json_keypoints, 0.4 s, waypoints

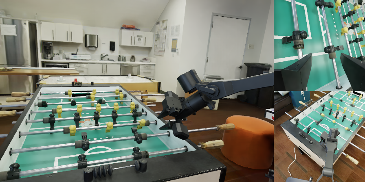R 568 -13 216, 74 10 -66, 59 -57 58, 45. Camera 237 582 489, 59 -77 -22, -78 -62 6
{"arm": {"points": [478.5, -24.4, 295.0, 548.6, 5.7, 196.8, 587.0, -31.4, 234.6]}}

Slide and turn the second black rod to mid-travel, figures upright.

{"arm": {"points": [441.2, -142.4, 283.7, 526.8, -140.8, 192.5, 555.1, -177.0, 245.3]}}
